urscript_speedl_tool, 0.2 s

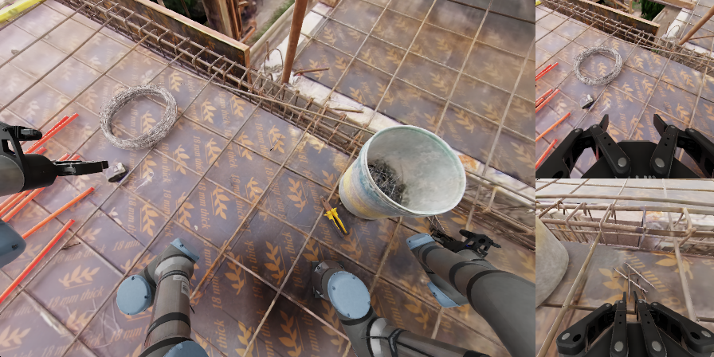R 709 843 16, 22 81 54, 92 1 -39, 15. L -508 461 192, 1 88 48, 100 0 -2, 87. Camera 886, -3 95 30, 100 3 0

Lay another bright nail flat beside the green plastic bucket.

speedl(in_tool([0.008, -0.001, 0.013, 0.00, 0.00, 0.00]), a=5) # right
rq_move(211) # right
speedl(in_tool([0.000, 0.000, 0.000, 0.00, 0.00, 0.00]), a=5) # left
rq_move(0) # left
